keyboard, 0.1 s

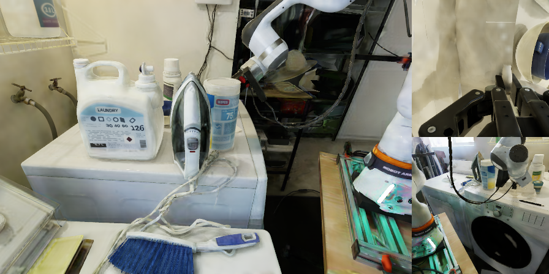R 49 280 802, -73 65 -19, -64 -76 -13, 9. Camera 353, 2 48 88, 100 -4 0

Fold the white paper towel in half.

> x9
